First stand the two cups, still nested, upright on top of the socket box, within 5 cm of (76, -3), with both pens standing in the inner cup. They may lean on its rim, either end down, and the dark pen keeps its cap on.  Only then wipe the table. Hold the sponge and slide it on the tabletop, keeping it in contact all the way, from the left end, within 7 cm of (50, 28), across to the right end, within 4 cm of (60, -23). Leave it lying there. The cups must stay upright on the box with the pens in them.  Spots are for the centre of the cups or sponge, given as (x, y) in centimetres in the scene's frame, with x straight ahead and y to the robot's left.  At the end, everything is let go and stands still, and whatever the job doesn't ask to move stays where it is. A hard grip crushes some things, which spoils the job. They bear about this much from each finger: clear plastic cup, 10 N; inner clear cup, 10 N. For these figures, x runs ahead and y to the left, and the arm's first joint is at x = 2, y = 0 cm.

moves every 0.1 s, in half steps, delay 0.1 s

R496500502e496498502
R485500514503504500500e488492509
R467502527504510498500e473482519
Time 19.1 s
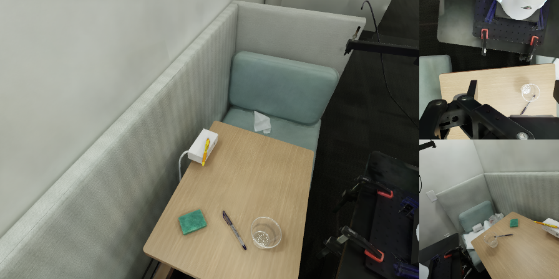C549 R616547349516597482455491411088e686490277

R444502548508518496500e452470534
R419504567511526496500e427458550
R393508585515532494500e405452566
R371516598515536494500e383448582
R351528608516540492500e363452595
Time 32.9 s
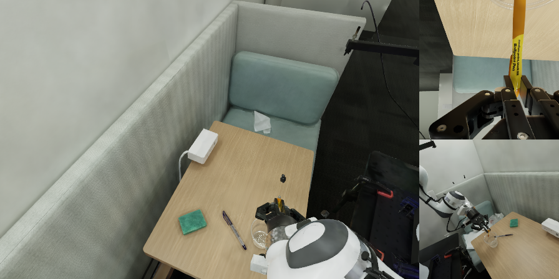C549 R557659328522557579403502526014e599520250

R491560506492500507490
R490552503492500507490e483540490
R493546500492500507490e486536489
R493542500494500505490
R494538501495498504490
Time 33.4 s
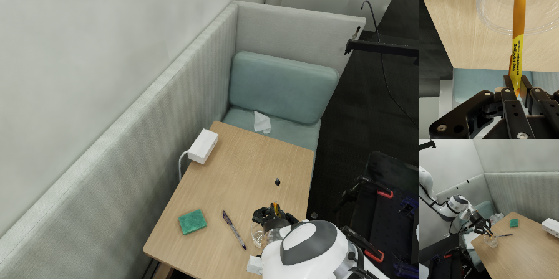C549 R557666328522559578404501526014e596526249

R494536501495498504490
R493536502495498504490
R495536504495498504490
R495530504495500504490
R496526505495500504490
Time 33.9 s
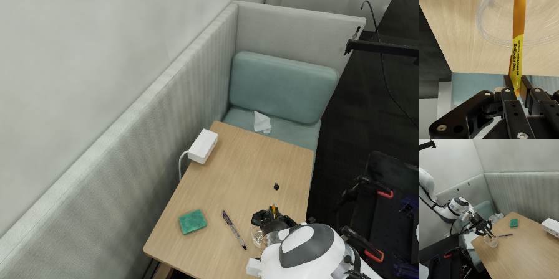C549 R556669328521559578403501525014e596529248

R495520504495500504490
R496518502495500504490
R496518502495500504490
R496516502495500504490
R498514503
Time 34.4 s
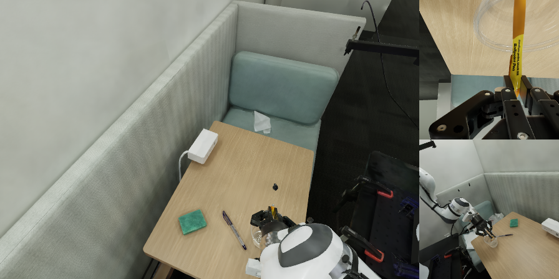C549 R556670328520561577403500525014e595530248

R500510503
R500504500
hold
hold
hold
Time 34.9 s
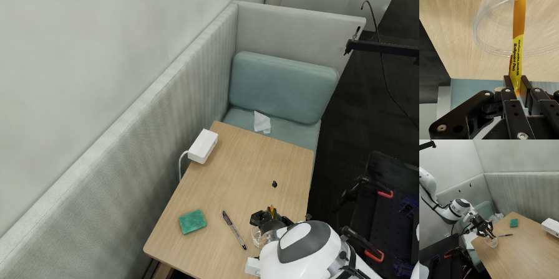C549 R556672329520562576403500526014e594530249

hold
hold
R500498500500500500526
R500498500500500500526
R500498500500500500525
R500498500500500500517
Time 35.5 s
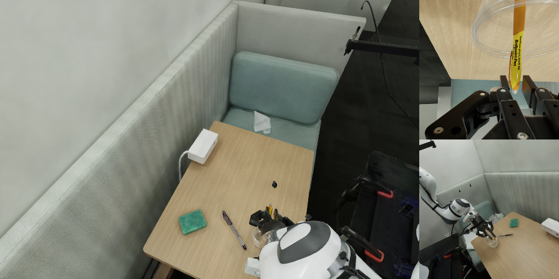C549 R556672329520562576403500526035e594530249

R500498500500500500509
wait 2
R496466492
R494434485498498499500
R478426483486488499500
R471428485472480494500
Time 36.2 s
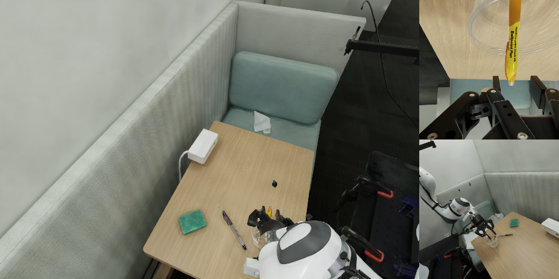C549 R553668328518562576403499524040e595527250

R475454493463476492500
R479478502459476491500
R485498506460478493500
R484508508463478492500
R480516507460476493500
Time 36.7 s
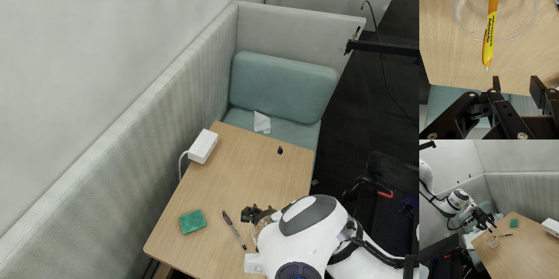C549 R545664328509576564401504510040e594517260

R473526502458472493500
R468530503455470493500
R464532505453468492500
R458534506455466493500
R450536507454466495500
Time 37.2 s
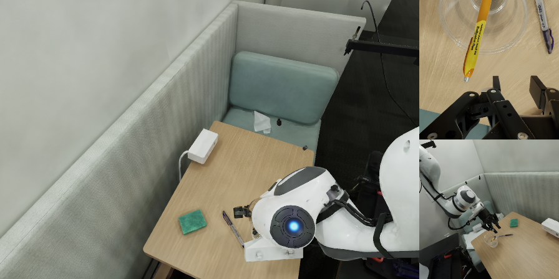C549 R539672329503591540401508489040e588516281

R447538507455466496500
R448540509455468496500
R462528507468474499500
R466526505473478499500
R471528498477478498500
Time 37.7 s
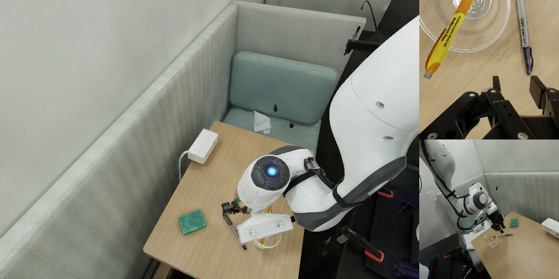C549 R531678332499598520404505473040e584517305

R476532492477480498500
R482536497479482494500
R492534501486488495500
R494532501488490493500
R497532498488490493500
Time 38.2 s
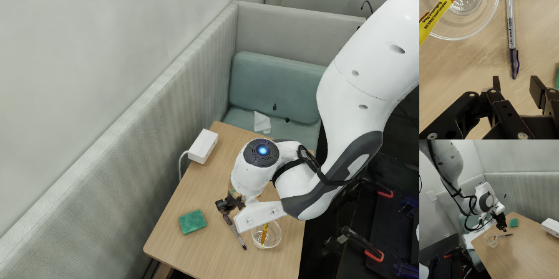C549 R526681332497600508407500463040e585520320

R496532495488490493500
R497532498488490493500
R496534499488490493500
R500530497490494493500
R504526495493496492500
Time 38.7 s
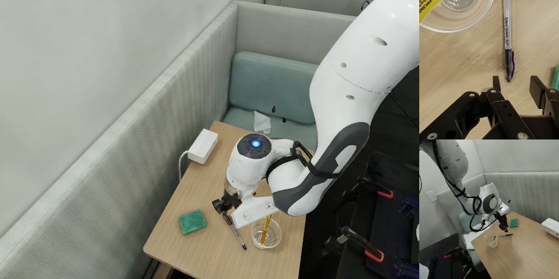C549 R524683333497600502409498459040e586523325

R508522493496496492500
R509518492498496493500
R510516493498498493500
R512516494498498493500
R509514494
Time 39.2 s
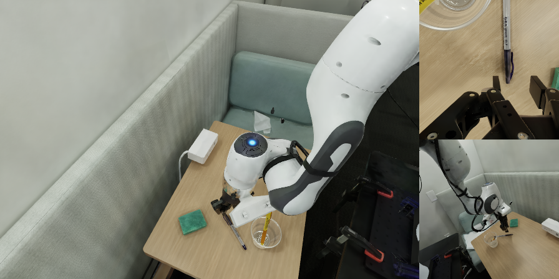C549 R525684332499600501409500458040e586524327

R505512496
R503506500
hold
hold
hold
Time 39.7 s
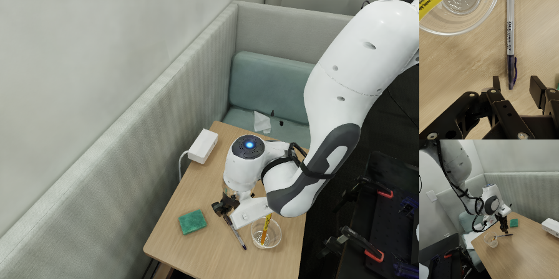C549 R525686332500600500409500458040e585526327

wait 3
R497516500500496500500
R496532502500492500500
R492544504500490500500
R492546504500490500500
R491544506502492501500
R492538507500494503500
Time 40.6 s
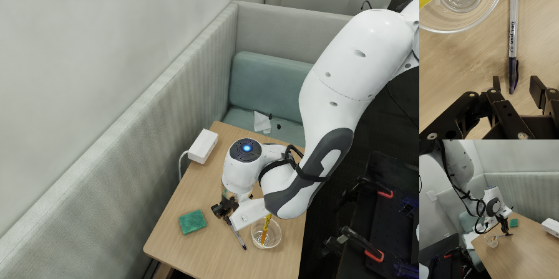C549 R525691332502600499411501454040e584529328

R492532507
R492528507
R492528507
R492526507504496505500
R492524507504496505500
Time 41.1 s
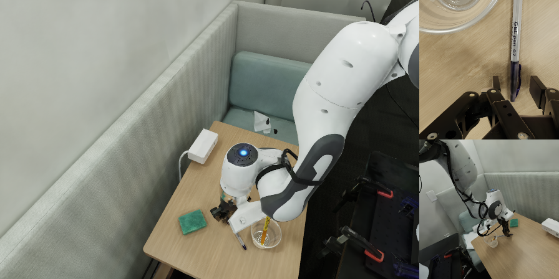C549 R525696332502600498411501454040e582534329

R492520507504496505500
R492514507504496505500
R491510506504496505500
R492506507504496505500
R494506505504496505500
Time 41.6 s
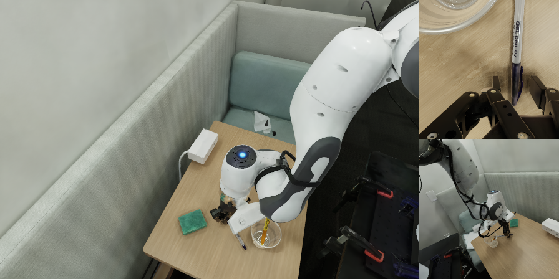C549 R525697332502600499412501453040e582535329

R494506505504496505500
R495506504
R497504500
hold
hold
